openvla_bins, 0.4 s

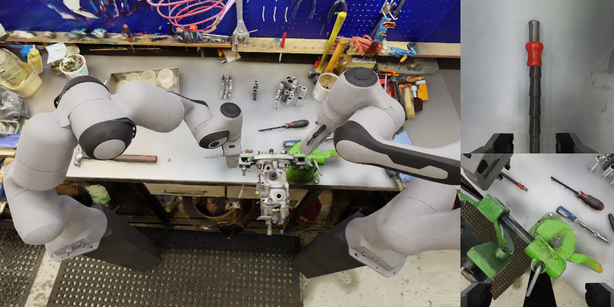R 277 -43 873, -4 45 89, 72 -60 34, 78. L -6 -10 1172, -3 47 88, 15 87 -46, 34. Camera 1077, 1 -45 -89

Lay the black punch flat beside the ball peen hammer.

128 128 128 128 128 128 254 128 131 134 128 128 128 115
